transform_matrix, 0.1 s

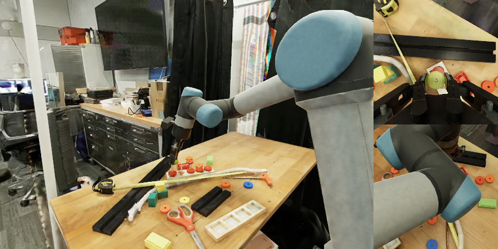R 661 26 92, 25 16 -96, 54 -84 0, 33. Camera 80 514 437, 69 -68 -25, -70 -71 -2
matrix: 0.801 0.545 0.247 0.661 0.521 -0.839 0.160 0.026 0.294 0.000 -0.956 0.092; gripper: 0.033

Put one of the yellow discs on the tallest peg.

matrix: 0.797 0.552 0.244 0.675 0.528 -0.834 0.162 0.027 0.293 -0.001 -0.956 0.091; gripper: 0.000
